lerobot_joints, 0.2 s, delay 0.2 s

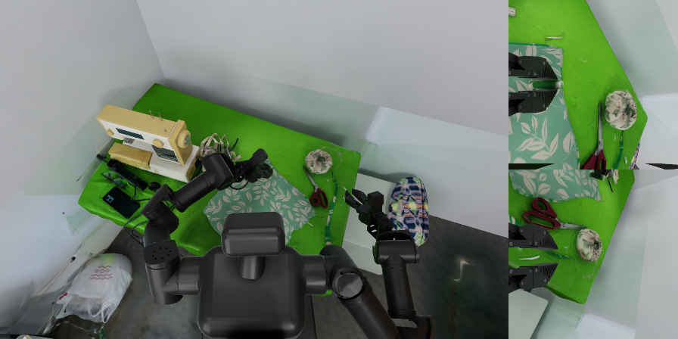R joints 48 -30 -42 -134 -40 35 22, 380 -415 104, 82 22 -53, 26 -97 -1, 23. L joints -55 25 -59 -102 48 66 2, 521 -71 79, 45 -48 -75, -84 -52 -17, 17. Camera -150 -22 1275, 49 1 -87, -2 -100 -2
{"right_j1.pos": 47.7, "right_j2.pos": -30.5, "right_j3.pos": -42.3, "right_j4.pos": -133.9, "right_j5.pos": -40.2, "right_j6.pos": 34.7, "right_j7.pos": 22.1, "right_grip.pos": 22, "left_j1.pos": -54.6, "left_j2.pos": 25.3, "left_j3.pos": -58.6, "left_j4.pos": -101.8, "left_j5.pos": 48.0, "left_j6.pos": 66.1, "left_j7.pos": 2.2, "left_grip.pos": 15}

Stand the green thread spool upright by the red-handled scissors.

{"right_j1.pos": 47.7, "right_j2.pos": -30.5, "right_j3.pos": -42.3, "right_j4.pos": -133.9, "right_j5.pos": -40.2, "right_j6.pos": 34.7, "right_j7.pos": 22.1, "right_grip.pos": 22, "left_j1.pos": -42.4, "left_j2.pos": 21.2, "left_j3.pos": -56.7, "left_j4.pos": -99.5, "left_j5.pos": 42.5, "left_j6.pos": 47.1, "left_j7.pos": 9.5, "left_grip.pos": 2}
